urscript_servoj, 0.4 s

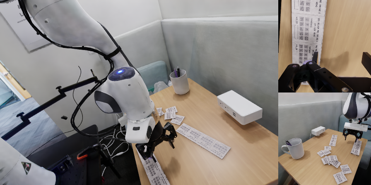R joints 18 34 -10 -141 64 177 29, 407 -30 41, 2 -2 -100, 99 10 1, 77. Camera 379 -370 503, 11 87 -49, 87 -32 -37
servoj([0.3202, 0.6018, -0.1825, -2.4619, 1.1119, 3.0810, 0.5103])
rq_move(30)

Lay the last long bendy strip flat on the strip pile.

servoj([0.4441, 0.7099, -0.3936, -2.2062, 0.8270, 2.8274, 0.6830])
rq_move(32)
